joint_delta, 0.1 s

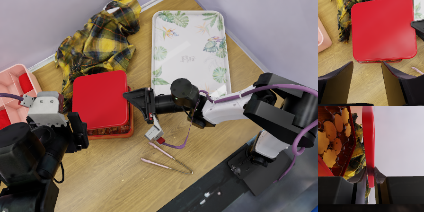R joints 26 103 34 61 -33 -95, 384 -43 145, 50 86 -12, 6 11 99, 13. L joints -24 83 71 -24 7 4, 374 120 224, 68 -43 -59, -53 -85 0, 56. Camera 150 -5 752, 24 -16 -96, -58 -82 -1

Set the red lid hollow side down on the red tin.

R519539484576532518487 L500500500500500500501
